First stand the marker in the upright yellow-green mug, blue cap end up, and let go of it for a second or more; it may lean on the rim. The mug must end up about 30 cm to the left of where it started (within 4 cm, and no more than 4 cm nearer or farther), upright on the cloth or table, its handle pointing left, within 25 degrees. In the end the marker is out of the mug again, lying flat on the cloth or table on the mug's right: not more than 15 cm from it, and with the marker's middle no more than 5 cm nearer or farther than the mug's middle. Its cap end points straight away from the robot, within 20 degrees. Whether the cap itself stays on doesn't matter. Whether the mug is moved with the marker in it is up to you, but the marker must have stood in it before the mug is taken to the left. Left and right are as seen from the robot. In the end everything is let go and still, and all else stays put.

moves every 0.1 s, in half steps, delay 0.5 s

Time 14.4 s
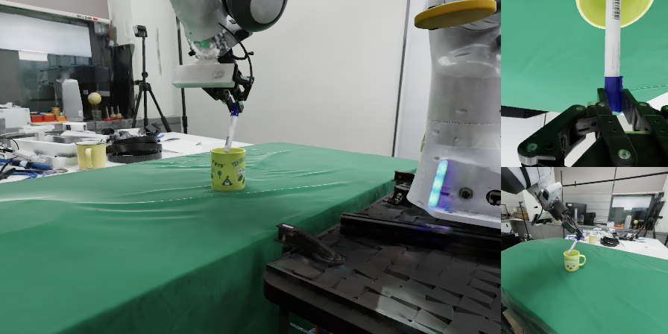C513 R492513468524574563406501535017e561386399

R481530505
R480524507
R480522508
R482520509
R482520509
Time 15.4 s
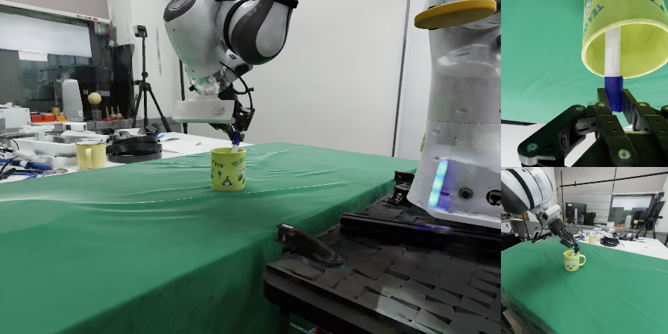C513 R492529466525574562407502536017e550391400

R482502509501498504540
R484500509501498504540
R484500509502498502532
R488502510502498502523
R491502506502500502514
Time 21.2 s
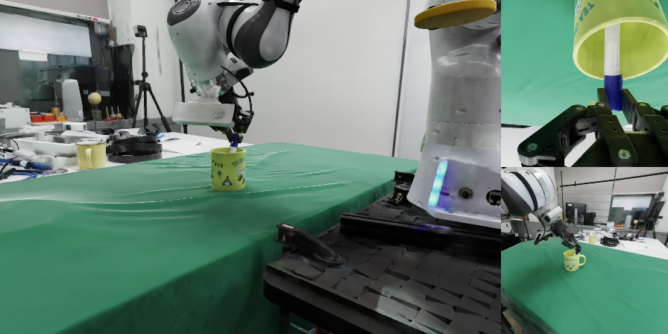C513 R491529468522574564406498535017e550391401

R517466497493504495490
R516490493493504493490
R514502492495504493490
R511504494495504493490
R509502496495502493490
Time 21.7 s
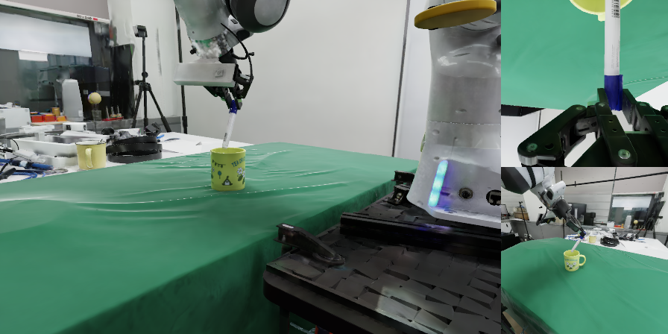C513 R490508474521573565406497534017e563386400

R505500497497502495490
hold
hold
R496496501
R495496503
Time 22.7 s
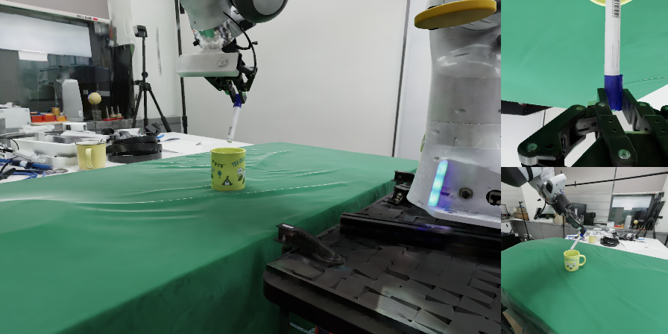C513 R493506473524574563406500535017e567385399

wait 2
R483506485491488502490
R465508469483478505490
R447522456472468507490
R441532448468462510490
R441540444466458510490
R446548443464456508490
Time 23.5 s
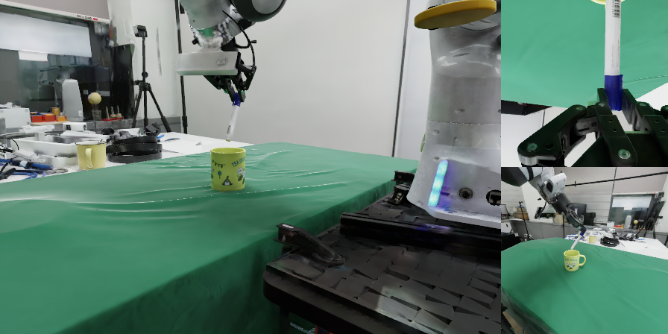C513 R492505473523574563406500535017e567385399

R450556442464456506490
R448560443465456504490
R447564445465458502490
R445566445465458500490
R443568447466456498490
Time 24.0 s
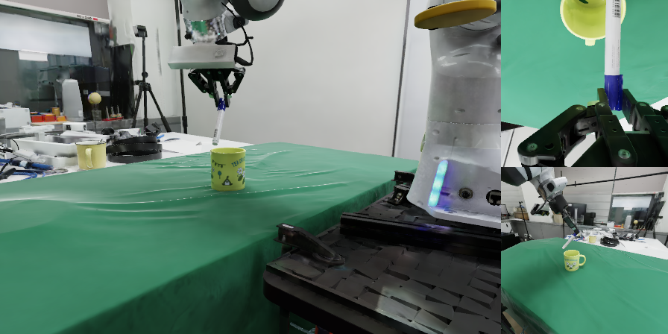C513 R482509466509584553401501515017e566385400

R440566452466456498490
R437566458468456496490
R434566461469456494490
R434566463471458493490
R434568463471458491490
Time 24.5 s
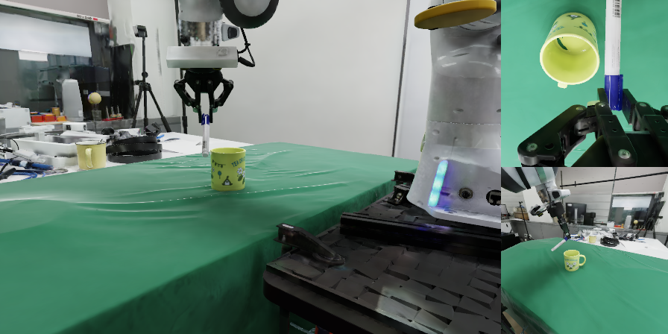C513 R474518456498594535400502491017e563386401

R438570464472458487490
R440572464473458483490
R441572467473458481490
R441574469473458481490
R444574473475460479490
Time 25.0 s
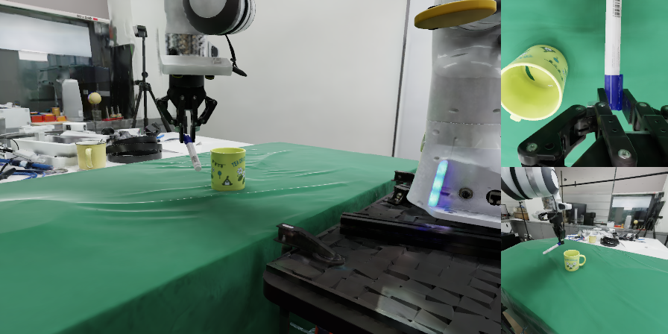C513 R463530444496599510408500461017e551391404

R449572478477464481490
R456562488483472485490
R463554493488482488490
R470546498494488491490
R476538500495492493490
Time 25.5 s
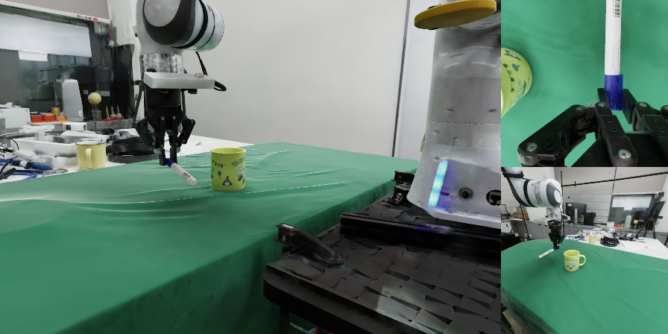C513 R455541435507599492422500437017e538401410

R482532501497494495490
R487524504
R491520506
R492520509
R494520509
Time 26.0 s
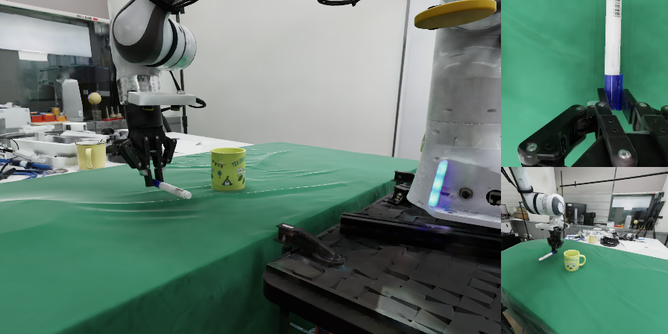C513 R449551431517597484433499425017e528412415

R495522507
R497518507
R497512507
R496508509
R496504511504500499525
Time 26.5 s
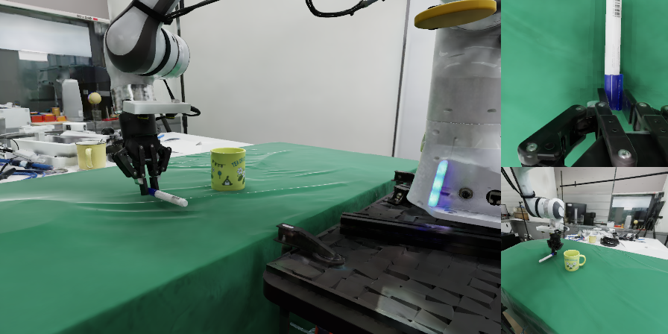C513 R447555430518597482435498424017e525416417

R496504511504500499525
R498504510504500499525
R500504508504500499516
R502504509504500499508
R503502507
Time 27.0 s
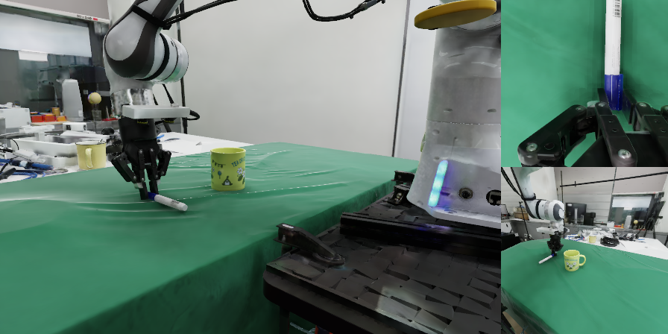C513 R447557429519596482435498424017e525418417

R503502507
hold
hold
hold
hold
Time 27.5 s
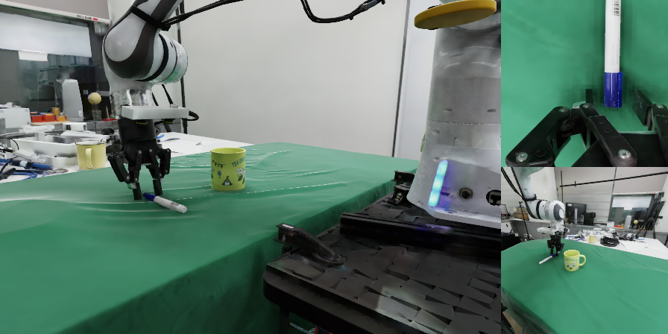C513 R446558430519597482435498424042e524419417

hold
hold
hold
hold
hold
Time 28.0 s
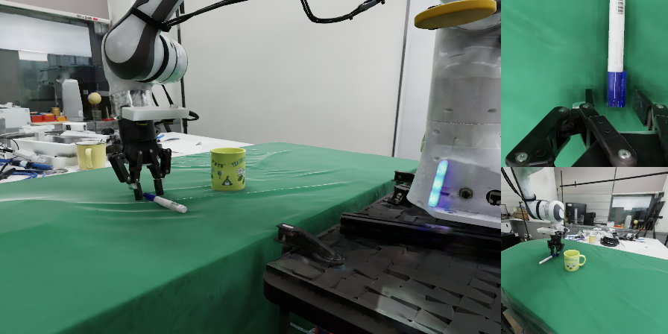C513 R446558431519597483435500424043e524418417

hold
R504474503
R507450505
R525414519505514505500
R545386529509526508500
R578372541510536510500
R599370545512542512500
R619382549512546514496
R629396549512548514500
R623420539510542514495
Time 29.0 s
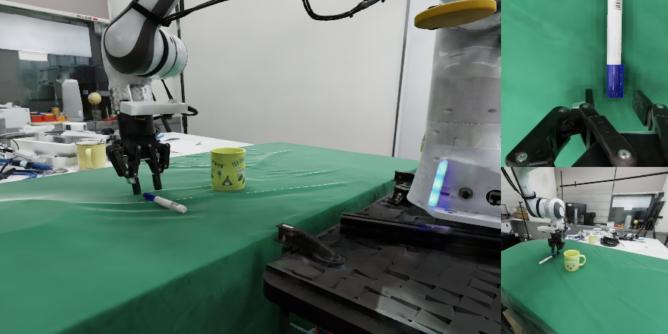C513 R445553433517597485433501426043e526416416

R609440528508536512500
R591458515506528509500
R572470507505522507500
R558478503503516507500
R548486505503514505500
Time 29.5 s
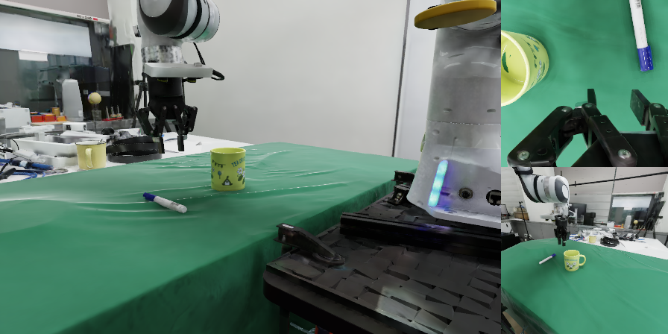C513 R458534446508599493417503445039e541399412

R544494506503512505500
R540498505502510502500
R538500505502508502500
R537500507504508503500
R535500507504508503500
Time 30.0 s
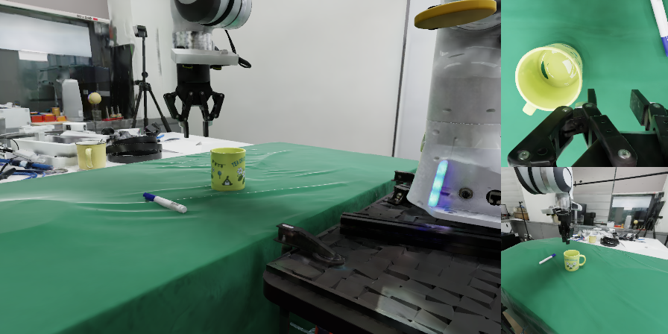C513 R469527451503600497409501458038e553391409

R536498505504508503500
R532496502502506502500
R527494499
R523494498
R521494496
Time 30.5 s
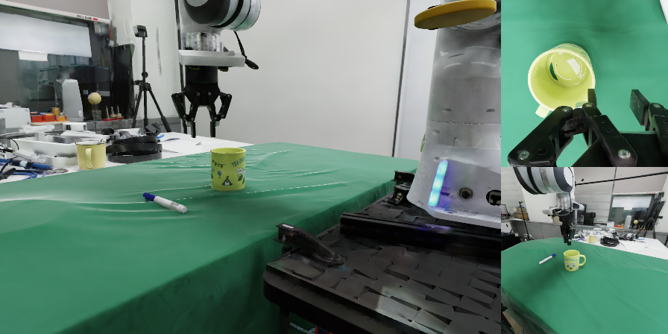C513 R473527454501600499407501464038e555390408

R519494495
R517494495
R513494496
R507496497
hold
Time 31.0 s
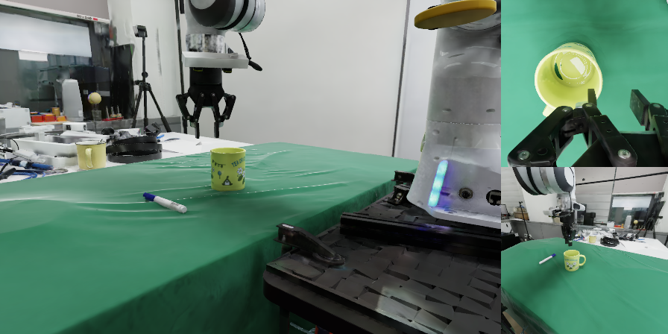C513 R475528455501600500406500467038e556390408

R496502497
R496504499
R496504501
R498504502
R497504504
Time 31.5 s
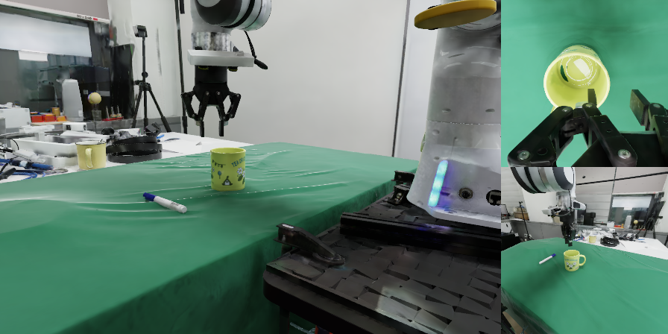C513 R478527454500600500406500467038e558389407

R497504504
R498504502
R496504501
R496504501
R496524501
R496546499
R498566500
R498580498
R500578498
R498568500
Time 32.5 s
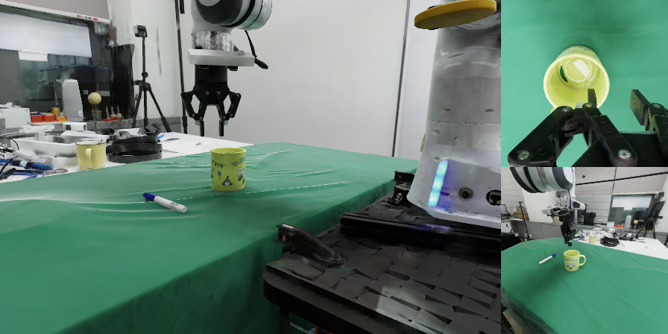C513 R477527454500600500406500467038e558389407

R498544500
R496522501
R496506501
R493498503
R493496503500500500463
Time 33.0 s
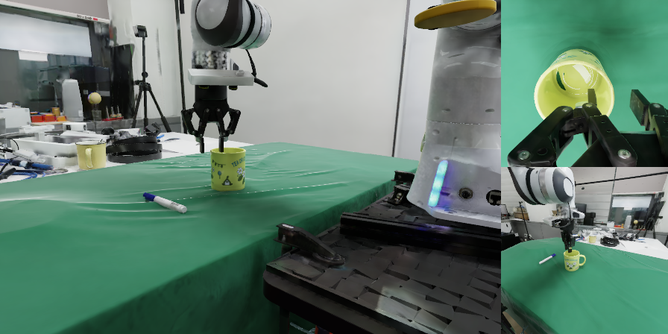C513 R477538454500600500406500467038e552392410

R493496503500500500463
R496496501500500500465
R498498502500500500475
R500500500500500500484
R500500498500500500494
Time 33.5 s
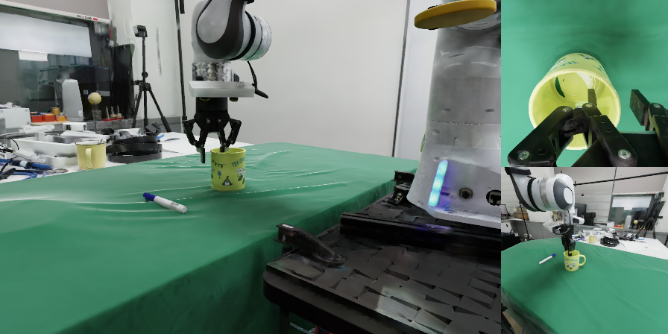C513 R478542453500600500406500467037e549394412

R502500498498500498495
R500500498498500498495
hold
hold
hold
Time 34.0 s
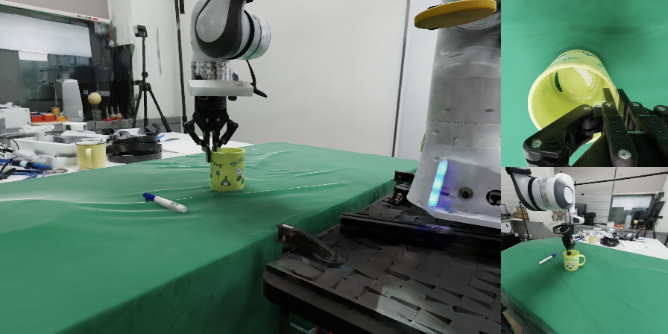C513 R477542454500600500406500467006e549394412

hold
R500488498
R500474498500498500495
R500460500500486502495
R498446500502474502495
R500432500502464502495
R502426498502460502495
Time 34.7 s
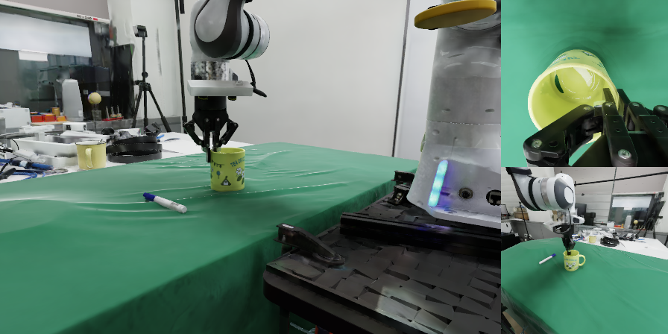C513 R477542454500600500406500467006e549394412

R504436501502470502495
R506452503502482502495
R507468503502490502495
R509478504502494502495
R509482504
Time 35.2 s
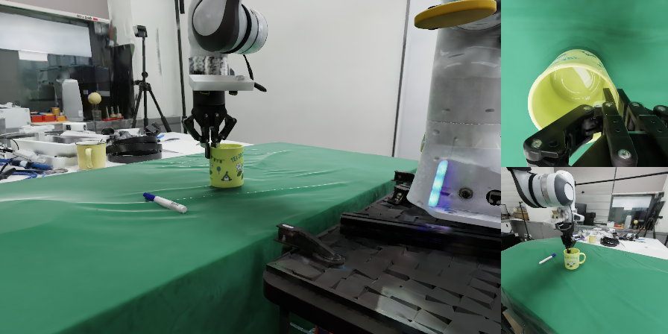C513 R477538454502600499410501456006e550393411

R507482503
R508482501
R508484500
R509488498
R507494497
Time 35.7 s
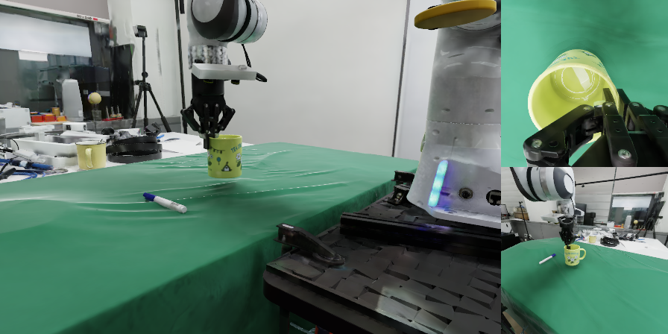C513 R476534453501600499415501448006e553391410

R505500497
hold
R500504502
R497504504
R495502503
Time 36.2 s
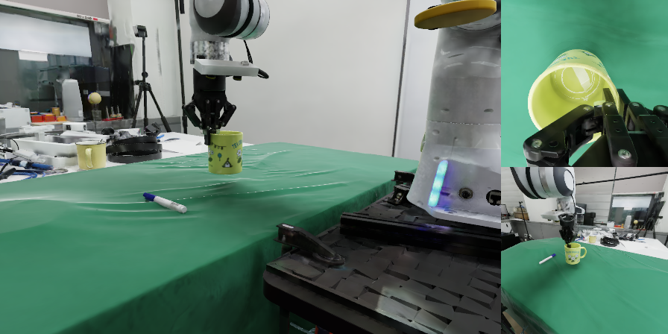C513 R477531454500600500415500447006e555390409

R495502503
R495502503
R495502503
R495502503
R495502503
R489500492500486500495
R483496481500470500495
R477494469500456500495
R474494463500448500495
R475492461500446500495
R477492461500444500495
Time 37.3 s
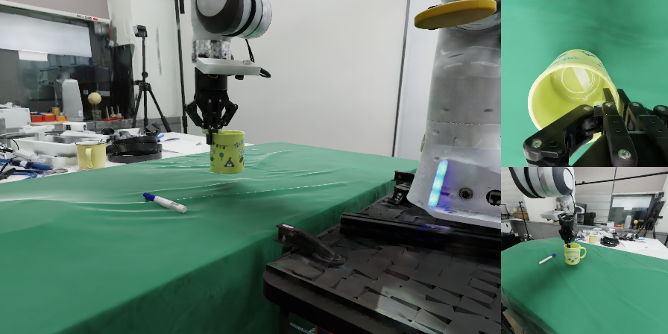C513 R478531453500600500416500446006e556390409

R476492463500444500495
R478490463500444500495
R478490463500444500495
R478490463500444500495
R479492461500444500495
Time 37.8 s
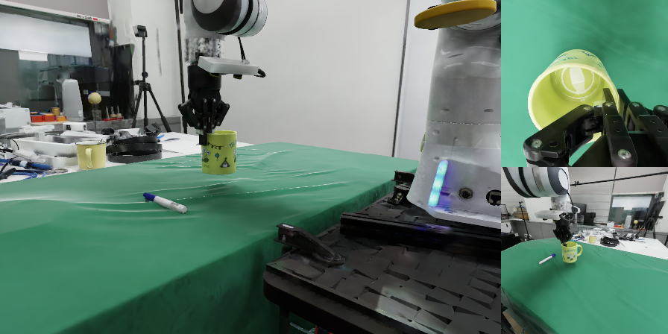C513 R474531448500600500433500426006e556390408

R479492461500444500495
R479492461498444500495
R476492463498442500495
R476494463498442498495
R476496463500444498495
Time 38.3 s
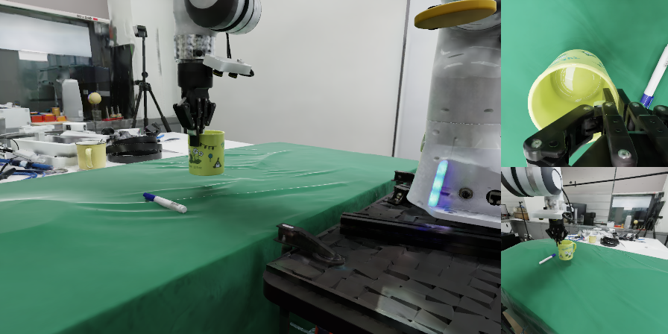C513 R471530441500600500459500409006e555390407

R476498463500444498495
R474500463498444498495
R474502463498444498495
R472504462498444500495
R470508464498444500495
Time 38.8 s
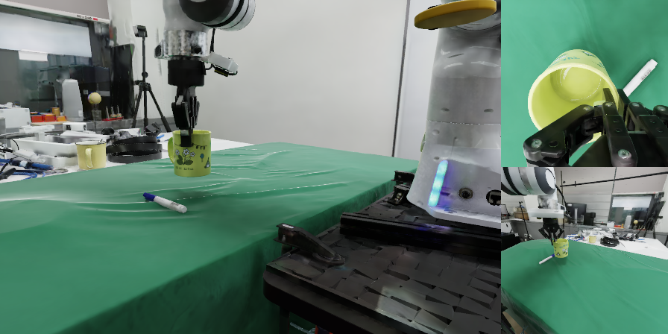C513 R467529433500600500497500400006e555390405

R471510462498444498495
R470510464498444498495
R470512464498442498495
R469512462498442500495
R469512462498444500495
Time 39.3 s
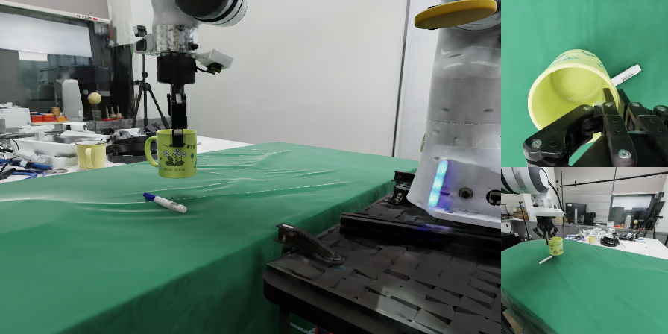C513 R463528425500600501531501405006e554390405

R469514462498444500495
R469514462498444500495
R468516464498444498495
R468518464498444498495
R468522464496444497495
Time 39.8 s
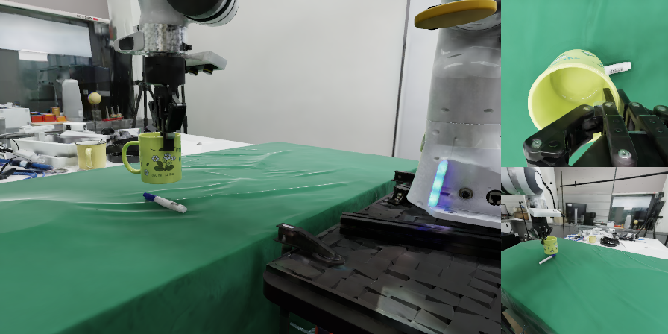C513 R460529418500600501562501422006e552391405

R469524462496444499495
R468528464496444499495
R470530466496446499495
R474526475496460499495
R475526479496466499495
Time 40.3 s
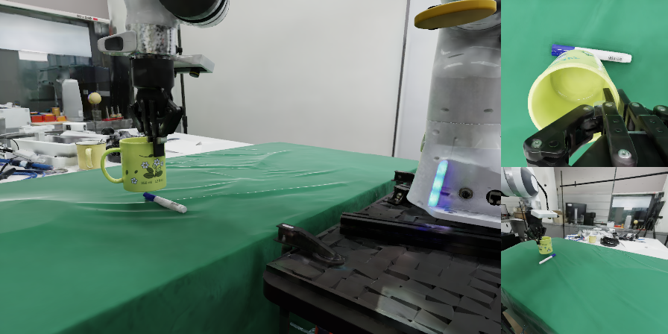C513 R456531412500600501585501447006e549393405

R479526484498470500495
R479526484498472502495
R481524484498476502495
R483524485496484501495
R480524486496490501495
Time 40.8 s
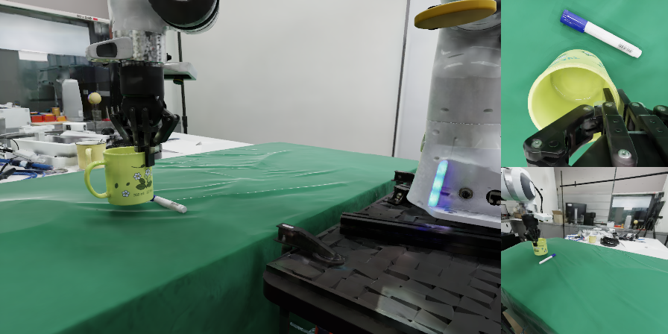C513 R453535406500600501597500476006e545395407

R480524488495496503495
R482522488
R481518490
R483514491
R483510491497498504529
